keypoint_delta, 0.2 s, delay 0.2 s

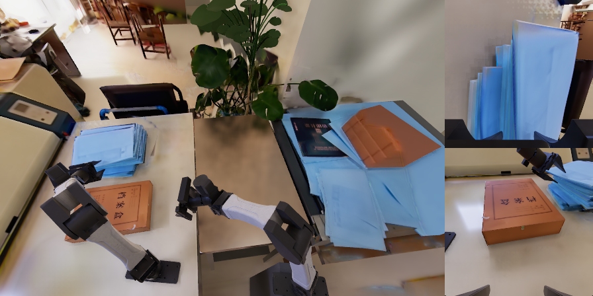R -167 781 296, -90 43 5, 5 1 100, 74. L -573 773 490, -18 57 80, -19 -82 54, 46. Camera 865, 1 79 62, 100 -2 0

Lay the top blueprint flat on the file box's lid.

R500500500500500500500501500 L491499523500492504501501501
